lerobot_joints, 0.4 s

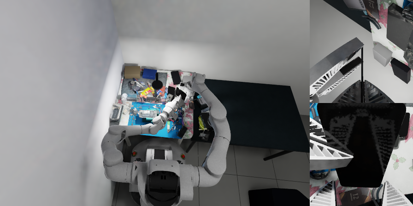R joints 14 -25 -97 -50 15 -33 66, 680 -203 122, 14 6 -99, 98 -18 13, 80. L joints 21 25 96 -89 78 36 -24, 662 -144 157, 84 -49 -23, 22 69 -69, 2. Camera -100 38 1399, 48 2 -87, 5 -100 1
{"right_j1.pos": 13.8, "right_j2.pos": -24.7, "right_j3.pos": -97.2, "right_j4.pos": -49.5, "right_j5.pos": 15.2, "right_j6.pos": -32.6, "right_j7.pos": 66.5, "right_grip.pos": 67, "left_j1.pos": 20.7, "left_j2.pos": 25.0, "left_j3.pos": 95.7, "left_j4.pos": -89.3, "left_j5.pos": 78.4, "left_j6.pos": 36.4, "left_j7.pos": -23.6, "left_grip.pos": 2}

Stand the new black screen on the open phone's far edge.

{"right_j1.pos": 16.6, "right_j2.pos": -35.8, "right_j3.pos": -97.6, "right_j4.pos": -63.2, "right_j5.pos": 15.3, "right_j6.pos": -35.0, "right_j7.pos": 65.5, "right_grip.pos": 68, "left_j1.pos": 19.0, "left_j2.pos": 26.8, "left_j3.pos": 95.8, "left_j4.pos": -92.3, "left_j5.pos": 77.6, "left_j6.pos": 33.6, "left_j7.pos": -25.3, "left_grip.pos": 0}
